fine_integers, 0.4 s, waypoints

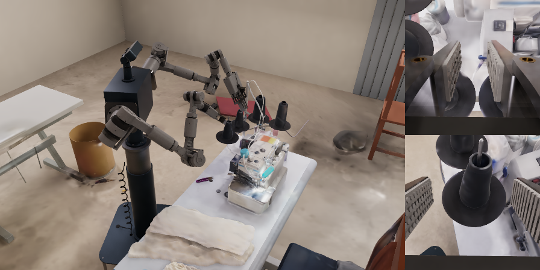R 409 86 325, 45 55 -71, 77 -63 0, 66. L 535 176 357, 45 -21 -87, -42 -91 0, 23. Camera 500 -1557 1348, -9 82 -56, 99 11 0
40946,8607,32514,-23794,-11298,-9915,6556,53549,17621,35706,28687,-6316,7564,2273

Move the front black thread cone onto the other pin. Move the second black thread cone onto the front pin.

40706,8678,32473,-23773,-11332,-9839,6535,49723,25231,36500,28846,-6288,7129,5970
